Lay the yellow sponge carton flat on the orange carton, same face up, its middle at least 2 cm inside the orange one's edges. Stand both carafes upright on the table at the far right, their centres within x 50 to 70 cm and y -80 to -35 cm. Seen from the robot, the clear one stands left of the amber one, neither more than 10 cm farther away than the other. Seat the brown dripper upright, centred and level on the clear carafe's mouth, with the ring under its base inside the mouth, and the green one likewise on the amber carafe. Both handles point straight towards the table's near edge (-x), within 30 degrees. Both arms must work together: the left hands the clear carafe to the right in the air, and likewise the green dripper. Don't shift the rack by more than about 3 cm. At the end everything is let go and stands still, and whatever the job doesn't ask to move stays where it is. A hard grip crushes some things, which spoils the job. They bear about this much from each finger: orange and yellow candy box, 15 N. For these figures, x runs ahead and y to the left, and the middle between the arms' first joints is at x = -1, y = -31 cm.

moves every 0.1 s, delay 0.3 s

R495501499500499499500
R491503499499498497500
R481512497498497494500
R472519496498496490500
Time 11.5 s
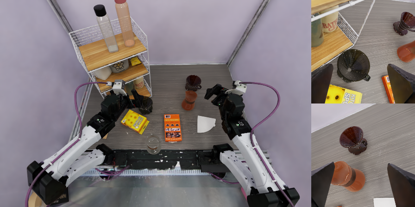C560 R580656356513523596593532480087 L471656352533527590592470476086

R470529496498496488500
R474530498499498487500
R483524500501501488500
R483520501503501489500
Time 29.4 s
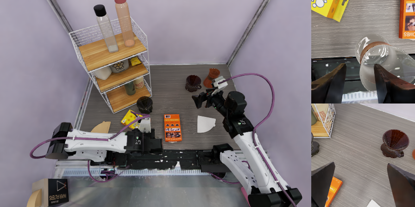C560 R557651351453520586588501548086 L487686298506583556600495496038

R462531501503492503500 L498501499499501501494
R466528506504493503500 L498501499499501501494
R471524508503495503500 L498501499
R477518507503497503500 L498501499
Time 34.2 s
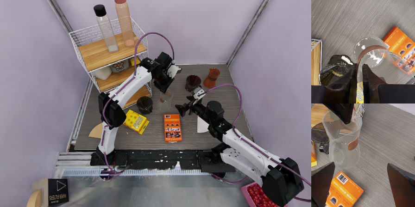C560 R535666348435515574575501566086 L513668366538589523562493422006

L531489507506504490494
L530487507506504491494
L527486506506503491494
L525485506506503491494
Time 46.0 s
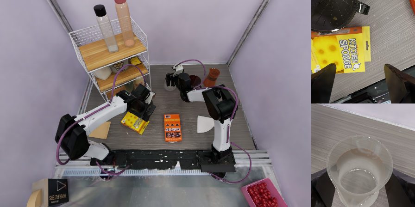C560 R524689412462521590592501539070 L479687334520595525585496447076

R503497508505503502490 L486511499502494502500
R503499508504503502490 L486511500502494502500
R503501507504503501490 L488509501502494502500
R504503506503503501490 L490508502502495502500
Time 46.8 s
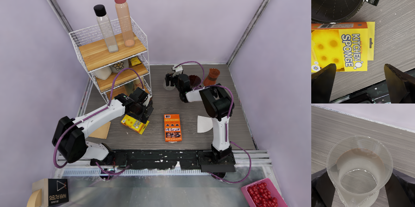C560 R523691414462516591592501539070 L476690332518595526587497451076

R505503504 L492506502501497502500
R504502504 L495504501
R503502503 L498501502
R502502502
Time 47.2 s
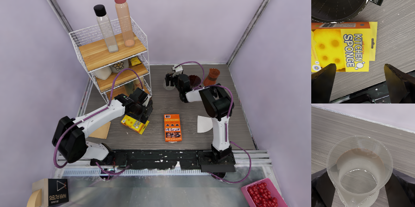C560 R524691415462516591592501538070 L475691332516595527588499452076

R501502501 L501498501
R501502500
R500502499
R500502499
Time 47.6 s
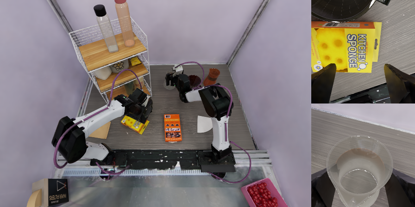C560 R524691416464515592593501536070 L473692333515595528589500454076

R500502499
R500502499
R500502499
R500502499
R499502499
R500502499
R500502499
R500502499
R500502499
R500502499
R500502499
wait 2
R500502499500500500518
R500502499500500500518
R500502499500500500517
hold
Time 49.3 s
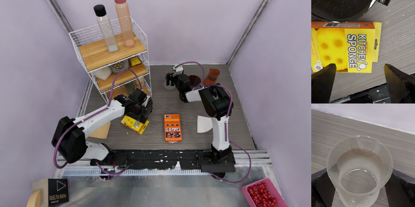C560 R525691416465515592593501536069 L473692333515595528589500454076

hold
hold
hold
hold
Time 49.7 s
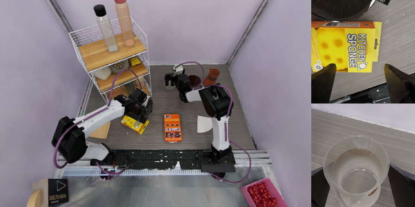C560 R525692416465516592593500536086 L473692333515595528589500454076

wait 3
R501496496
R502492492
R506481483
R508466476
R509447470502500501500
R508434469503500502500
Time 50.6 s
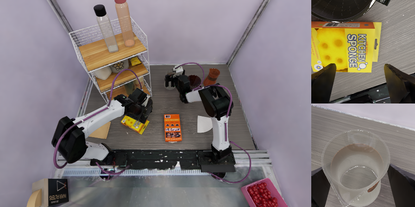C560 R526695413465519592593500536086 L473692333515595528589500454076

R505438472499502500500
R502451474493504498500
R497466477486506496500
R493473479482507495500
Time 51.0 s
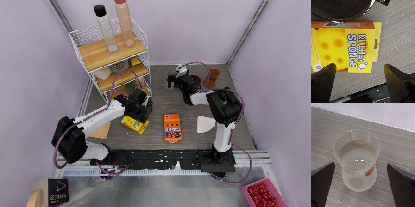C560 R530679406465515592594500535086 L473692333515595528589500454076

R492469483481508495500
R495465482481509495500
R497467480482509495500
R499470478482509494500
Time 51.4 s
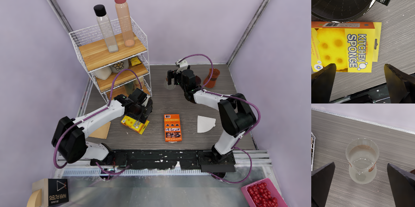C560 R527669401470526592595501531086 L473692333515595528589500454076

R502479479484507495500
R503484481487506496500
R505493484491505497500
R504497487493503497500
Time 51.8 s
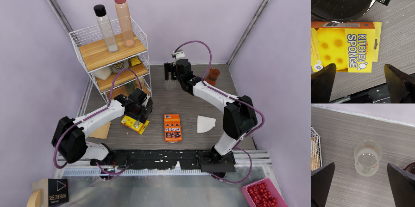C560 R524659398476539589597502525086 L473692333515595528589500454076

R502495490496502498500
R500491493
R499488495
R498487496
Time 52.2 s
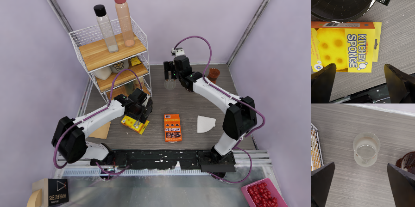C560 R526660395480547586598501522086 L473692333515595528589500454076

R498487497
R499490498
R501493498
R502495499
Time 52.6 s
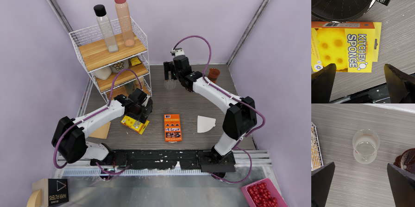C560 R526659395481548586598500521086 L473692333515595528589500454076

R501495499
R500494500
R500495500
R500497501
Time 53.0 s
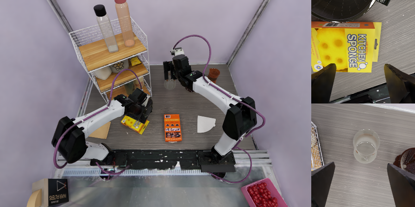C560 R526658394482548586598500521086 L473692333515595528589500454076

hold
hold
hold
R506499498 L499505499
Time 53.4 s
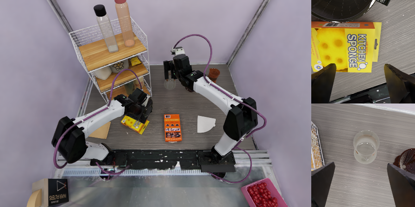C560 R526657394482548586598500521086 L473692333515595528589500454076

R513497496501502500500 L498509499
R526495490501503500500 L497517498
R538496485500505500500 L497525498500501500500
R542502485499505499500 L495529497
R545504486498505498500 L496528498
R543508485497505498500 L498526500
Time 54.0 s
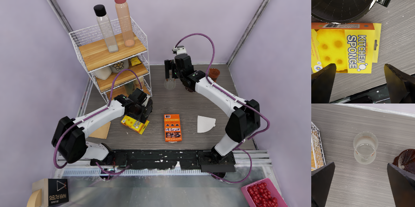C560 R529652392482545588598501519086 L473694333515595528589500454076

R544512482496504497500 L499527500
R532515486495502497500 L498524499
R532515485495502497500 L498520498
R533514484495501497500 L498517498
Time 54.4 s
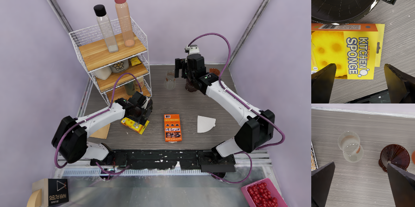C560 R543647388489541590599503511086 L473698332516594529589500454076

R541517481494502496500 L498516498
R533516485494501496500 L496516496
R532513485495501497500 L495515495498501502500
R531516484494501497500 L495514495498501502500
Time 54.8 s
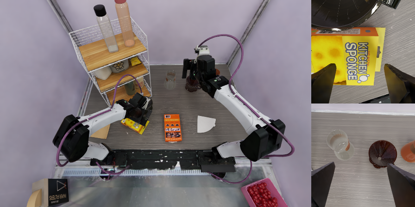C560 R554645384493541591600503506086 L473700333516594530589499454076

R538519481492501497500 L496513495498501502500
R531519485493501497500 L496513495498501502500
R530516485493500497500 L496511495498501502500
R529519484493500497500 L498507498
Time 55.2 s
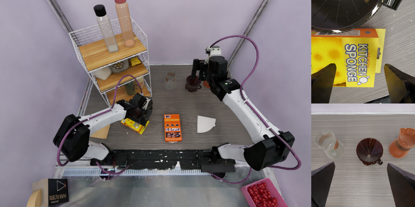C560 R565642380498540592600503501086 L473701333516594530588500453076

R537520482492501498500 L499503500
R529520486493501498500
R528517485493500498500
R528518486493499498500
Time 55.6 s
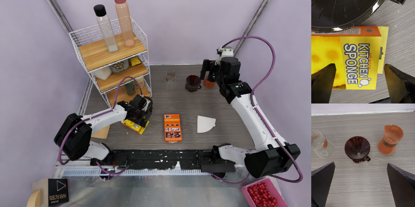C560 R576640376503539592600503495086 L472704332515595528588500452076

R535519483492500499500
R529520487492500499500
R525518486493498499500 L500500499499500500495
R525518487493498500500 L500500499499500500495
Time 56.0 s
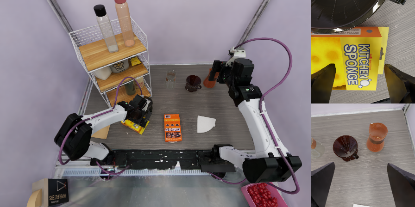C560 R587638372509538592599502490086 L472704332515595528588500452076

R527517487493498500500 L500500499499500500494
R527516488494499500500 L501499499500500500494
R517515491494497500500 L501499499500500500495
R507515495494496500500 L501499499500500500494
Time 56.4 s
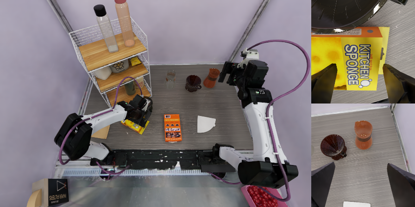C560 R596637368512539591599502486086 L472704332515595528588500453071

R501515498495495501500 L501499499500500500494
R498514500495495501500 L501499499500500500494
R498513501496496501500 L501499499500500500494
R499512501496497500500 L500499499500500500494
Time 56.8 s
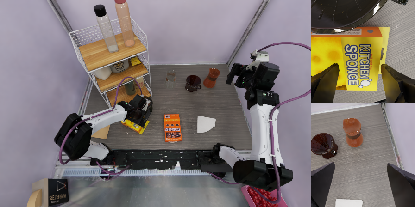C560 R603637365515540590599501484086 L472704332515595528588500453063

R500512501496497500500 L500499499500500500494
R500512501496497500500 L500499500500500500494
R500511501497498501500 L500499500500500500494
R500510501497499501500 L499499500500500500494
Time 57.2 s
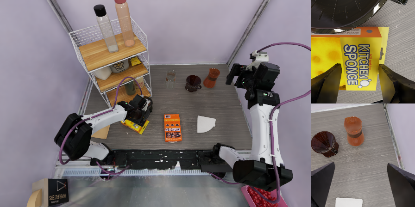C560 R602637365513541590599501486086 L472704332515595528588500452055

R499507501 L500499500500500500495
R500506500 L500494500500500500495
R500505500 L500489500500500500507
R500503499 L502477497500501500500
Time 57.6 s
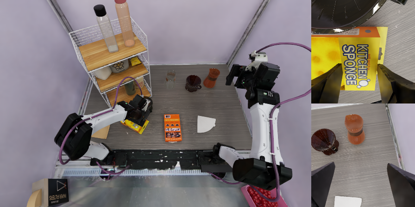C560 R602639365511542590599501487086 L472704332515595528588500452053

L505465494500502500500
L514462485502506499500
L522466475502509498500
L520477471501509499500
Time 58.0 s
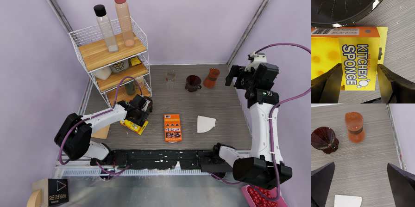C560 R602640365511544589599501487086 L471702331513596526588500452053

L520484468500509500500
L521486469501509500500
L525486467502510499500
L522486476503507498500
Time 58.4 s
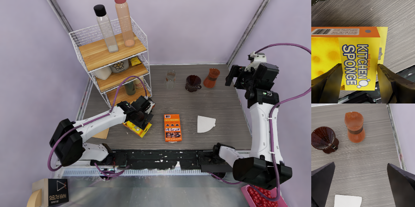C560 R602640365511544589599501487086 L478695322518596524581499442053

L523486478503506497500
L525486478503506497500
L529486472503509497500
L525488478503507497500
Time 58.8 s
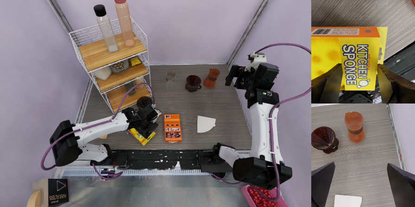C560 R602640365511544589599501487086 L484694312519596520573500432053

L530490488502508498500
L536492497502509499500
L537493501502509499500
L541495508502512498500
